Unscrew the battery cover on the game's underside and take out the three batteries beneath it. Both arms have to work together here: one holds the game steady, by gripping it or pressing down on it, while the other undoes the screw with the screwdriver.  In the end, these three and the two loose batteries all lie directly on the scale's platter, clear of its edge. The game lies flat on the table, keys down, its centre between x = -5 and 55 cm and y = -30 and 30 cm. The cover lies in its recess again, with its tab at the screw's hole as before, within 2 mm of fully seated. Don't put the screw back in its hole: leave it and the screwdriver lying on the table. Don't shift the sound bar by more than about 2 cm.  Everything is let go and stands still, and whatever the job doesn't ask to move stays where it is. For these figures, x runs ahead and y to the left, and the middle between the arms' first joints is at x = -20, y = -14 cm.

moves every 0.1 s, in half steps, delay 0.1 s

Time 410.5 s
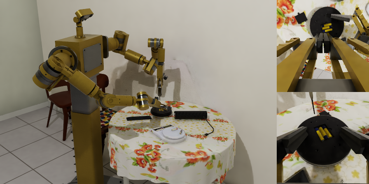C520 R544704729539556573589499454078e452644620 L541680733499600500477500403002e534626784

R497514499
R497512499
R497514499
R501508491500508500500 Le512482515
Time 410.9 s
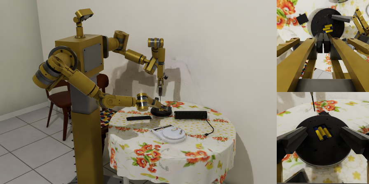C520 R545705729539555574589499454079e451645621 L542679734500600500477500403002e535625785

R503504484500518500500 Le512482517
R501508478500520500500 L506498504
R501506478499520498500
R501506478497520499500
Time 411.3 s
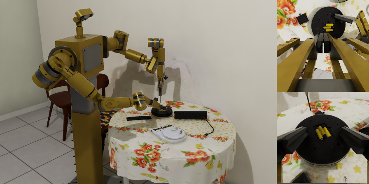C520 R545705727548554569582500442079e449649617 L542680734500600501477501403002e536623787

R502504480497520499500e491512482
R502496489497510499500e500502489
R499490498 Le508488510
R502484499 Le508488510
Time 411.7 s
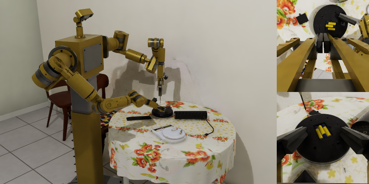C520 R546705724555555562575500434079e447651614 L542680734499600500477500403002e536623787

R502482499 L503498503
R495484493
R491484486
R490484482
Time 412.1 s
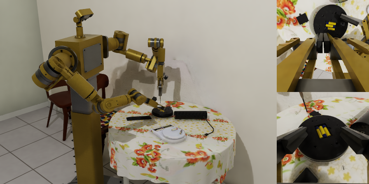C520 R545702723555556562575500434079e448651612 L542679734500600501477500403002e537622788

R487486481
R494492489
R501498496
R500500500
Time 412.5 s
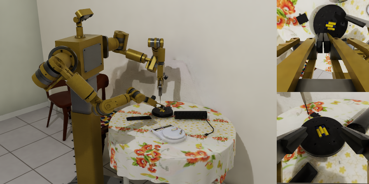C520 R543699721555556562575500434079e448652609 L542679734500600500477500403002e537621788

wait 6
R501498497500484500495 L496512489500506500499
R502496495500466500495 L492522477500512500499
R511498483500466500495 L491526474500512500499
R514498485503468501492 L488526472500510500499
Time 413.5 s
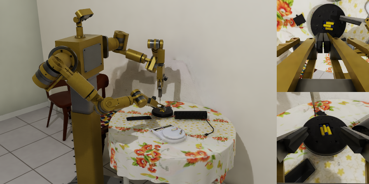C520 R541700721544556570586498448075e451649607 L541682731500600500472500404002e536622787

R508508493501480504492 L489526474501510502499
R506514500501494504492 L489524474501512502499
R501516504500498500494 L493514486500506500499
R501514502 L497506497
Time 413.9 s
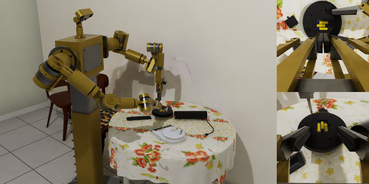C520 R543703718534557575591499460066e454644610 L539686726499600500465500406002e535623784

R498512501
R497512497
R494512496
R496512495
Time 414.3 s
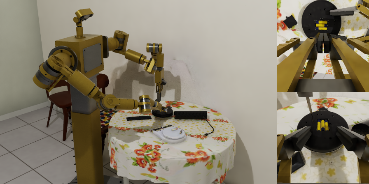C520 R543704719534556576591499460063e454645611 L539687725499600500465500406002e535624784

R497508497
hold
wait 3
L508502497500504500499
L516506492501508502499
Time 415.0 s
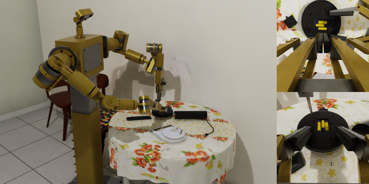C520 R543704719534555576591499459063e453645611 L539687725499600500464500407002e535624784

L513508495
L506506498
hold
hold
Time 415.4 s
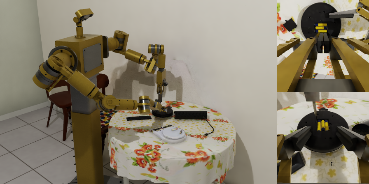C520 R543704719534555576591499459063e453645611 L541689725499600500462500408002e535623784

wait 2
L499504498
L499508498
L500510500
L500510500
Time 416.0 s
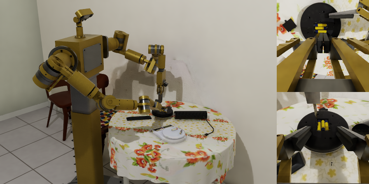C520 R543704719534555576591499459063e453645611 L541689724499600500462500407001e534624784

L498510501
L499512503
L499510503
L499508503
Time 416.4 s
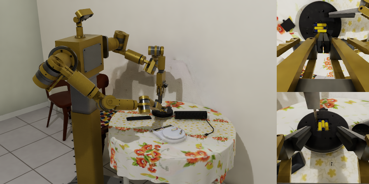C520 R543704719534555576591499459063e453645611 L541691724499600500462499407001e534625784

L497508503502540499500
L497506503502580499500
L499502504500590500500
L501500504500588500500
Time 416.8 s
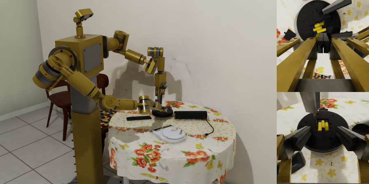C520 R543704719534555576591499459063e453645611 L540693725499600501429500430001e534625784

L503500503500548500500
L503500501500508500500
L500500500500460500500
L501500497499420498500
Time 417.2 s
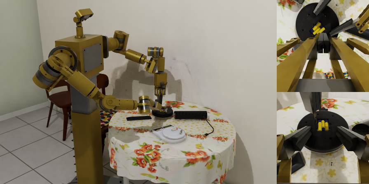C520 R543704719534555576591499459063e453645611 L540693725499600501415500448001e535623785

L501502497500412500500
L499502498500412500500
L497500499500450500500
L497502499500492500500
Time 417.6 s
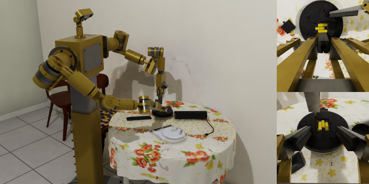C520 R543704719534555576591499459063e453645611 L541693725499600501460500408001e534626785

hold
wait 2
L494502502493500492500
L491504503487500481500
L488508508486502479500
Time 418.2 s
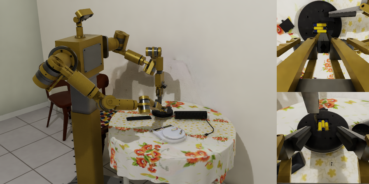C520 R543704719534555576591499459063e453645611 L540693724504600497462499408001e534628786

L488508508486502479500
L489508510484502478500
L487510511486500477500
L488510513486500479500
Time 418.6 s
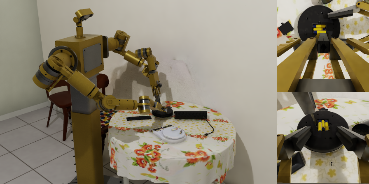C520 R543704719534555576591499459063e453645611 L538694725521597485461494408000e531637794

L485510512486502479500
L488512513488498479500e425600503
L484514510490498478500e331668460
L460524499490500482500
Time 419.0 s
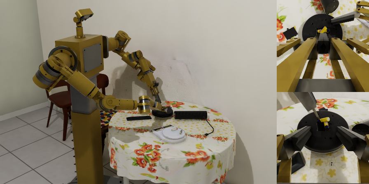C520 R543704719534555576591499459063e453645611 L541693728540589477461494408001e520651798

L454530501488498485500e270628473
L456528503488496483500e293586508
L463528504490496482500
L469526507491498482500
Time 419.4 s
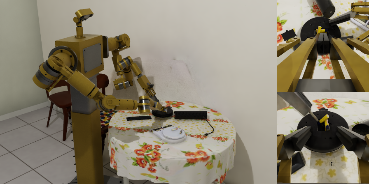C520 R543704719534555576591499459063e453645611 L537695727555578470460493409001e480675795

L475524509491498480500
L484518510496500489500
L491516512
L499504504
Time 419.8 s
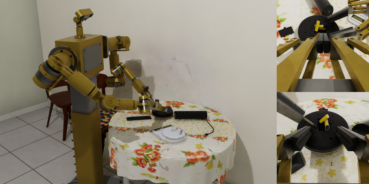C520 R543704719534555576591499459063e453645611 L533698728563570466460492409001e465678808

L500500500
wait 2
R503492501
R506480504
R503472501
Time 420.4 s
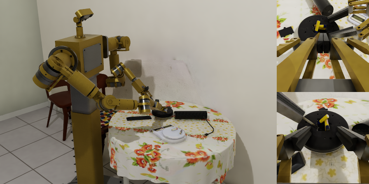C520 R543704719534556576591500459063e453645610 L533698728563570466460492409001e465678808

R497468499
R500472500505508507500
R504478505508514516500
R504484511510518522495
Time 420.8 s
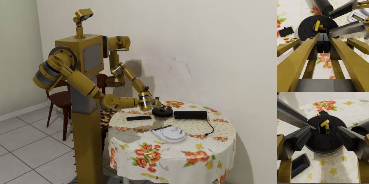C520 R543699719534556576589505455063e454644609 L533698728563570466460492409001e465678808

R506484517512524523495
R507486519512524523492
R504486518513522525492
R504486518513522525492
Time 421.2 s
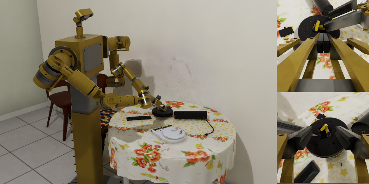C520 R544697721537556574577526442056e454644610 L533698728563570466460492409001e465678808

R506486517512520521493
R501492510506510511495
R499496504
hold
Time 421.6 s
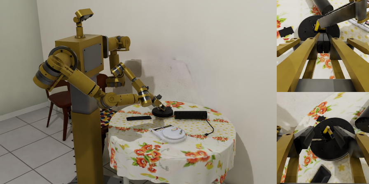C520 R544696723538556574566539436047e455643612 L533698728563570466460492409001e465678808

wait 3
R503502508
R507506514
R509508518
R509506518
